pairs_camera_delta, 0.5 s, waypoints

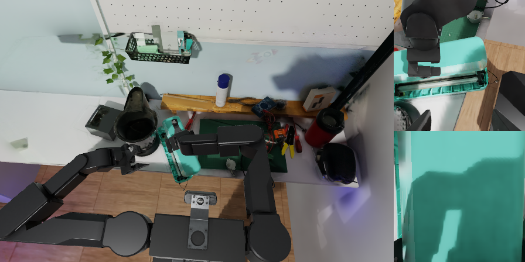R -81 62 1186, -12 19 97, 93 -33 17, 96. L -205 109 942, 71 6 70, 27 90 -35, 51. Camera 1149, 0 -50 -86

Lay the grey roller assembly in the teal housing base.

R: position x=-17 y=+9 z=+5 rotation rx=-0.3 ry=+0.2 rz=+1.2 grip=-12 | L: position x=+0 y=+0 z=+0 grip=+1
